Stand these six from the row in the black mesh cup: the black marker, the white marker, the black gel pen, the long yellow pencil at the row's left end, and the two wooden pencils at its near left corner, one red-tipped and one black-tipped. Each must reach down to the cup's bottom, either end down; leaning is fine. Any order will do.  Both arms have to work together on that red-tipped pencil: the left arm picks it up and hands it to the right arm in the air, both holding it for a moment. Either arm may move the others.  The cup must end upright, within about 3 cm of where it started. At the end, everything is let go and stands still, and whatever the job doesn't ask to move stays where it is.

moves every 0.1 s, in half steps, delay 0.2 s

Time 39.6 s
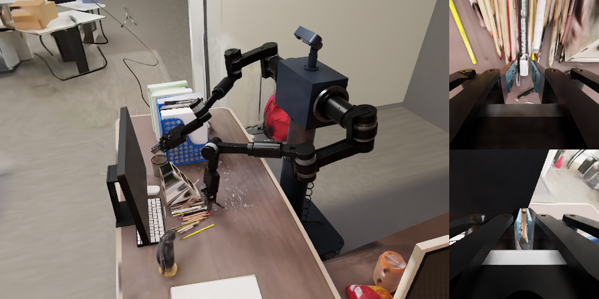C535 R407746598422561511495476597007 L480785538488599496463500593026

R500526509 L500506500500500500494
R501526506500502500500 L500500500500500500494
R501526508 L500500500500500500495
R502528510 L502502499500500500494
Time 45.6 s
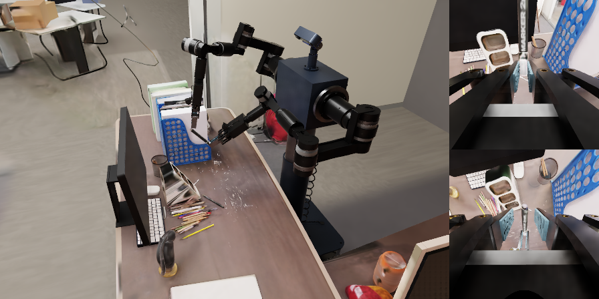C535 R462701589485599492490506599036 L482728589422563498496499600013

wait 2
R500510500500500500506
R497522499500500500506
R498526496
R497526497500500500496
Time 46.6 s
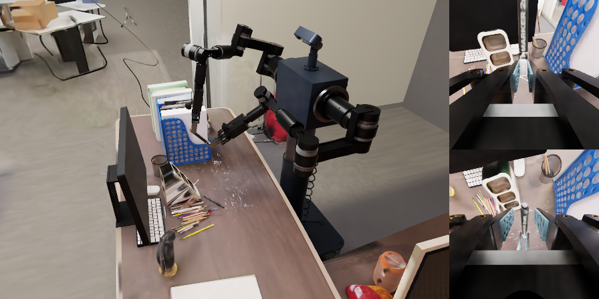C535 R462708587485599492489506599034 L481728589422563498496499600013

R499516498500500500494
R500506500500500500494
R500500500500500500494
R498500501500500500494
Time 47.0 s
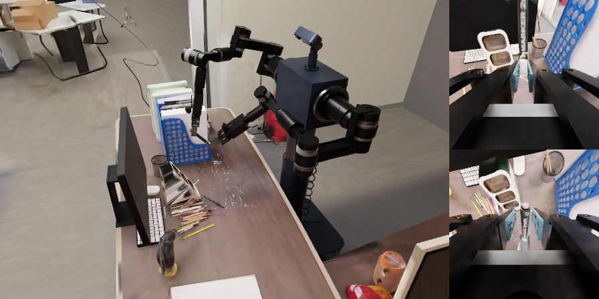C535 R462711587485599492489506599026 L481728589422563498496499600013

R500500500500500500494
R500500500500500500495
R500500500500500500494
R500500500500500500495
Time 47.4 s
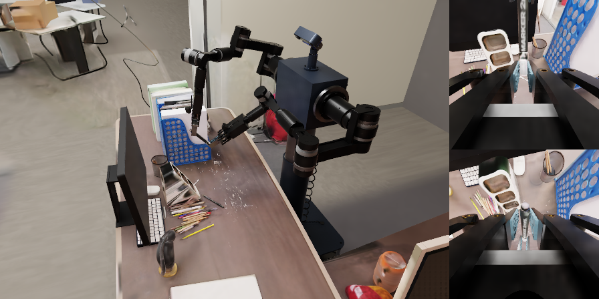C535 R462711587485599492489506599015 L481728589422563497496499600013

R500500500500500500495
R500500500500500500495
R500500500500500500495
R499500498500500500495
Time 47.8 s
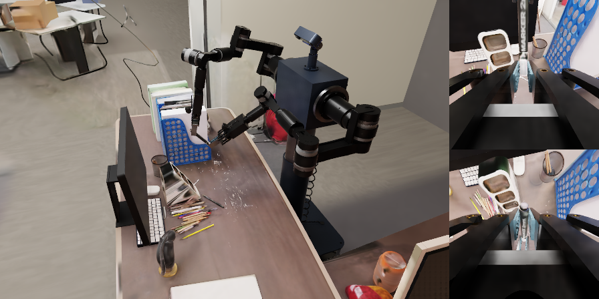C535 R462711587485599492489506599013 L481728589422563497496499600013

R500500500500500500507 L500500500500500500514
L500498500500500500514
R500494500 L507490501500500500511
R500488500 L512484501
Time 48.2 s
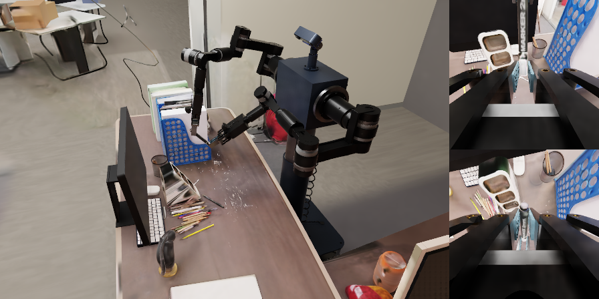C535 R462711587485599492489506599013 L481728589422563497496499600022

R500488500 L513480501
R500486500 L513480499
R502484499 L513480499
R500484500 L513480499
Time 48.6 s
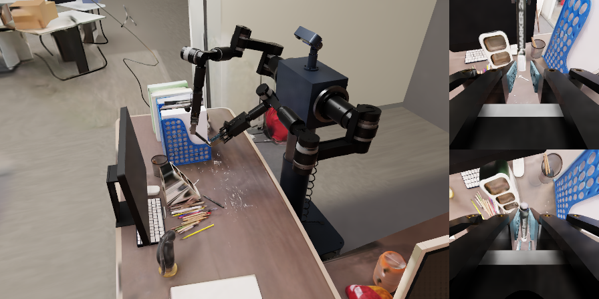C535 R461709588485599492490506599013 L484724590422563498497499600024

R500486500 L513480499
R500486500 L513478499
R502492499 L506488499
hold
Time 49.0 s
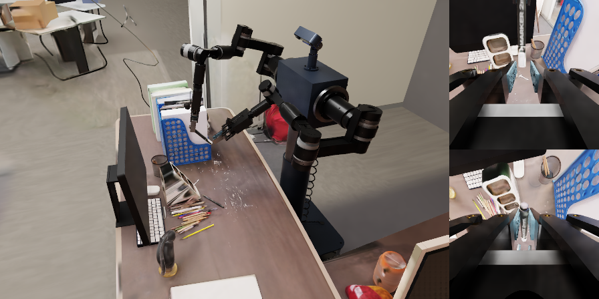C535 R461706588485599492490506599013 L487720590422563498497499600024

hold
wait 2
R493504503501502502500
R474518509505504507500
R451536517508506514500
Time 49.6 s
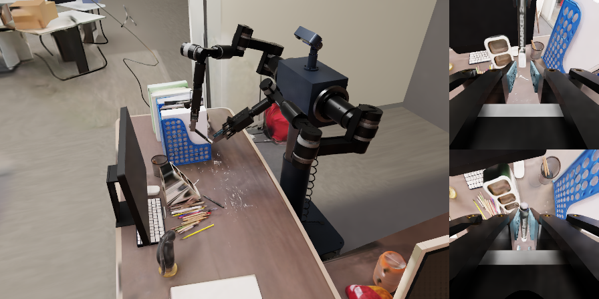C535 R461706588484598492490506599013 L487719589422563498496499600024

R433550525509508520500
R414558534513508525500
R403560538515508528500
R398558541515506533500
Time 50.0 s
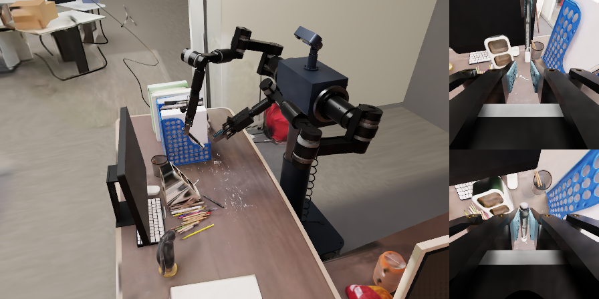C535 R446715593470595501495497600013 L487719589422563498496499600024

R396552537515502535500
R401546533514500536500
R410538524514498536500
R420530518513494534500
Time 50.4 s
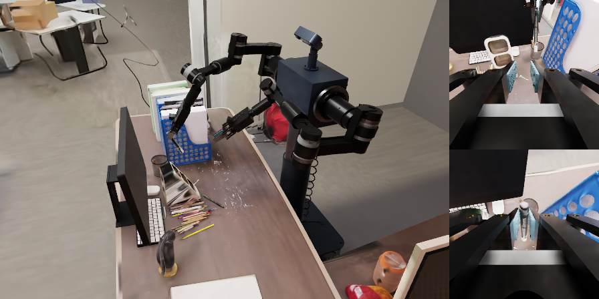C535 R425726601446584512500486599013 L487719589422563498496499600024

R432522508509492531500
R444516503509492526500
R458512499508492523500
R472506495505492515500
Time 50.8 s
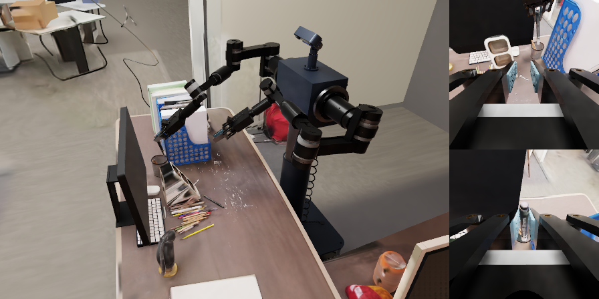C535 R409731603428567515500478597013 L487719589422563498496499600024

R486504498503496507500
R496502500
hold
hold
